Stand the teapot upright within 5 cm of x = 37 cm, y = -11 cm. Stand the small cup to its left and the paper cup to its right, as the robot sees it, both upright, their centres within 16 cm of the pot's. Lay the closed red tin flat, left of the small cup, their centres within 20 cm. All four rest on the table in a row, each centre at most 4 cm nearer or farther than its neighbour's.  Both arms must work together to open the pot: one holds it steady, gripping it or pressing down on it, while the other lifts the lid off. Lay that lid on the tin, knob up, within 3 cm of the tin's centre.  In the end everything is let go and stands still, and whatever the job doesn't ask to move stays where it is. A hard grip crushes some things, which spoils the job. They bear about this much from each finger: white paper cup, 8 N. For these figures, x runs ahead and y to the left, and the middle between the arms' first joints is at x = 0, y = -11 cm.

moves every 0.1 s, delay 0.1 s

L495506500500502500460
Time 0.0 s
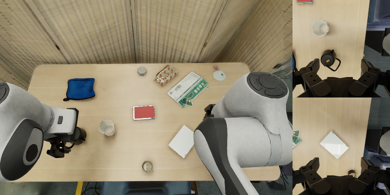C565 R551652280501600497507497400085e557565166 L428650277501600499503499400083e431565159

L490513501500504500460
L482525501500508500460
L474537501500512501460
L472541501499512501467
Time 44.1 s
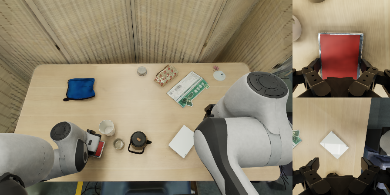C565 R551652280501600497507497400081e557565166 L424724280500600499479499402080e430564229

R478525501500504510460 L500497499500500500505
R470534503501506513460 L500493498
R467537504501506515468 L500491498
R466540504501507515477 L500482497
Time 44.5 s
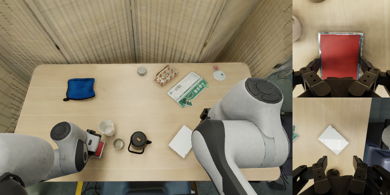C565 R544661279489599496503497400039e558564168 L424724280500600499479499402085e430563228

R465540505502508516486 L501474496500502500500
R467538505502507515500 L502468494
R467537505502507515500 L507457492499503500500
R468537505502507515500 L510448490499505500500
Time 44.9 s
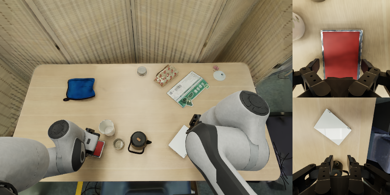C565 R535671279476597498497498400030e561562173 L423719281500600499475499403085e429561222

R468537506503507515500 L512442487500506500500
R469538506503507514500 L519441487500506500460
R470539505503506514500 L524443486500506500460
R471539505503506513500 L529448486500507500460
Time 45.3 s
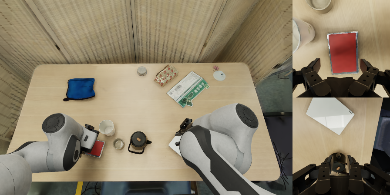C565 R525681280461592503490499400030e564560181 L426705282500600499468499405073e428558206

R472540505503506513500 L536457487500507500460
R473541506503507512500 L542465489500508501467
R474542507503507511500 L544472490499507501476
R476543507503506510500 L547480492499507501485
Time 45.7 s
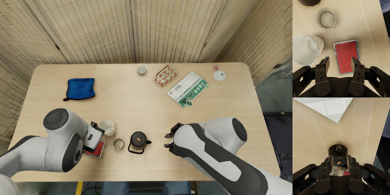C565 R513692278444583509483499401030e564558197 L439694282500600501457501410034e428557194

R477543509504506509500 L549485495499506500494
R477542514504506508500 L549489498498506500500
R485532515503504504500 L549492499498506500500
R492522515 L549496500497506501500
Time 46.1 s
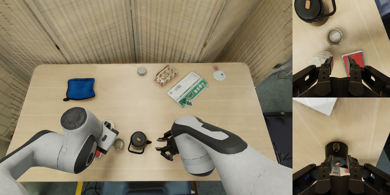C565 R507702278438577514478499403030e558557210 L453690283500600503449502414031e430557193

R497512514 L548500502497506501500
R498505513 L549503502497506501500
R498502510 L549505504497506501500
R498502508 L546506504497505501500
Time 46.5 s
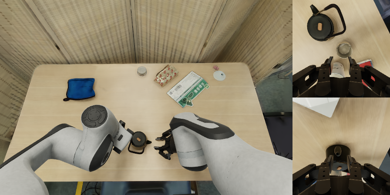C565 R507703280438577514477500403030e553558215 L466691285500600502442502419031e432557197

R499502505 L534505503497503501500
R499503503 L529504503498502501500
R499502501 L524503503498501501500
R500502500 L522502502498501501500
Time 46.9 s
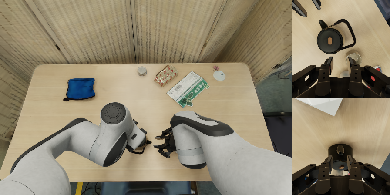C565 R506704281438577515477501403030e552558216 L476692286500600501437501422031e435557203

R500501500 L520501502
L517501501499500501500
L514501500
L512500499499500501500
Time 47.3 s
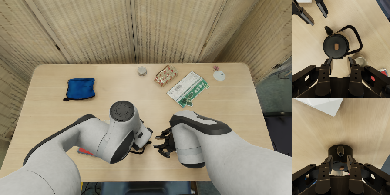C565 R506704281438577515477500403030e552558217 L482693287500600501434501424031e437558206

L511500499
L511499499
L510499499499499501500
L507499499
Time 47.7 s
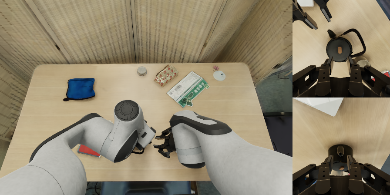C565 R506704281438577515477500403030e552558217 L484693288500600501433501426031e438558208

L505499499
L502499498
L501498497
L501498497
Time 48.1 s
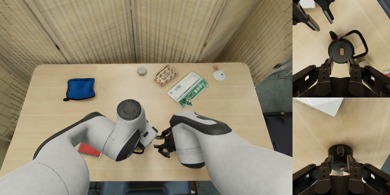C565 R506704281438577515477500403030e552558217 L485694288500600500433501426031e439558209

L501497497
L500497497
L499498497
L497498498
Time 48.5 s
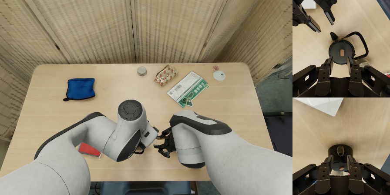C565 R506704281438577515477500403030e552558217 L486694288500600500434500425031e439558209

L497498499
L497498500
L497498501
L498498500
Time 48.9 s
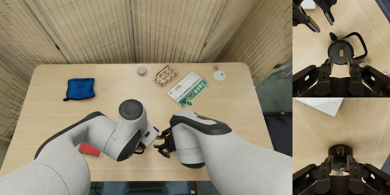C565 R506704281438577515477500403030e552558217 L486693287500600499435499424031e439558209

L499498500
hold
hold
hold
hold
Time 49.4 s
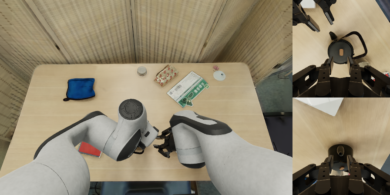C565 R506704281438577515477501403030e552558217 L486693288499600500434499424031e439558209

hold
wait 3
R495507500 L500511498
R490513500 L501520497
R487519500 L502526497
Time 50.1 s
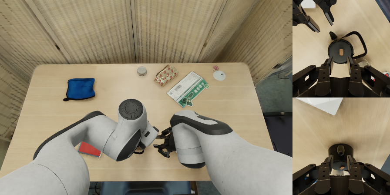C565 R506704282437576516476501403030e551558217 L485693287499600499435499424031e439558209

R490519500 L503524498
R489521502499498497500 L505525501
R489520504499499497500 L505523503
R489519504499499497500 L505522504
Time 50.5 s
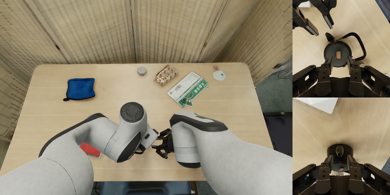C565 R503707282436575517475501403030e548559220 L485699286498600498435497424031e440559212

R490518503499498497500 L505520504
R491517503499498497500 L504519504
R491516503499498497500 L504519504
R491515502499498498500 L504517504
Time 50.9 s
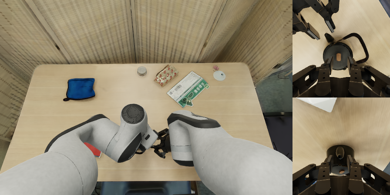C565 R502709282437576517475501403030e545560222 L485702286498600498434497424031e442560215

R491515502499498498500 L504516504
R492515501499498498500 L504516504
R493513501499498497500 L504513504
R494512501499498497500 L504511504
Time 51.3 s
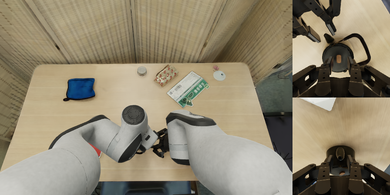C565 R501710282437575517475501403030e543561224 L485704286498600498434497425031e442560216

R495510501 L503509504
R496509500 L504508505
R496509500 L504508505
R496509500 L503508503
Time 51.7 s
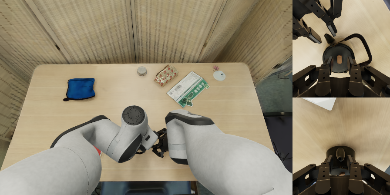C565 R500711283437576516476501403030e542561225 L486705286499600499434498424031e443560218

R497509500 L501506502
R498507500 L500504501
R500505501
R501502501
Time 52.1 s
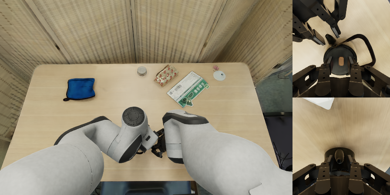C565 R499713282438577515477500403030e540562226 L486706287499600500434499424031e443561219

R502499501
R501498500
R501497500
R501497500
R501497500
R501497500
R501497500
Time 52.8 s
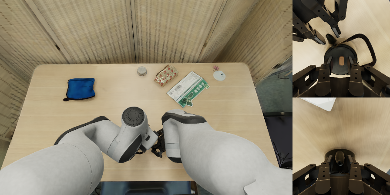C565 R499714283438577515477500403030e539562227 L486706287499600500435500424031e443561219

R500497500
R500497500
R500498499
R500499498
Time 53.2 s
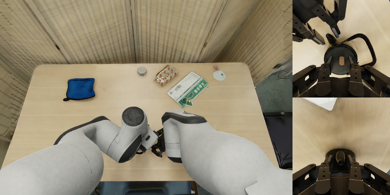C565 R499713283438577515477501403030e539562227 L486706287500600500435500424031e443561219

R501500498
R501500498
R501500498
R501500498500500500470 L500499499500500500469
R501500498500500500470 L500499499500500500469
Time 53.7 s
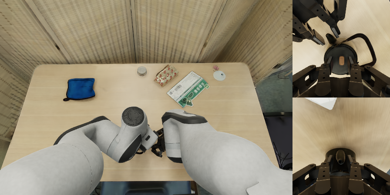C565 R499713283438577515477501403026e540562227 L486706287499600500435499424027e443561219

R500500499500500501474 L501500500501500500473
R500500499500500501483 L503500502501500500482
R500500499500500501485 L502501501500500500489
R500500499500500501485 L502501501500500500489
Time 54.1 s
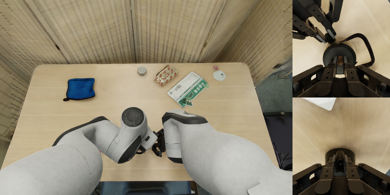C565 R499713283438577515477501403015e540562226 L486706287499600500434499425011e443561218

R500500499500500501485 L502498501500500500489
L502495501
L502486501
L502480501
L502478501
L501474500
L500473498
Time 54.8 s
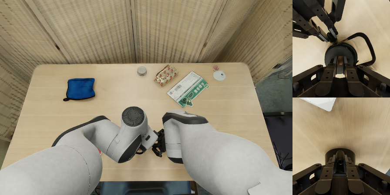C565 R499713283438577516476501403015e540562226 L486704288499600501434501425011e443560217

L499474496
L499475495
L499477494
L499478494
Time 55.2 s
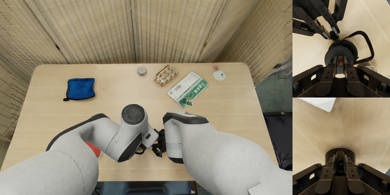C565 R500713282438577516477501403015e540562226 L486700288499600502434501425011e441559214

L500478494
L500481494
L500483494
L500486493
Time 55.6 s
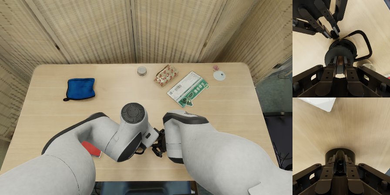C565 R500713282438577515477501403015e540562226 L486697289499600502434501425011e440559212

L500488493
L500489493
L500489493
L500490495
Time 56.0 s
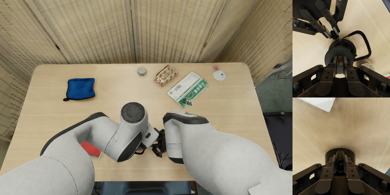C565 R499713282438577515477500403015e540562226 L486696288499600501435500424011e440558211

L500492497
L500495498
hold
L500502499
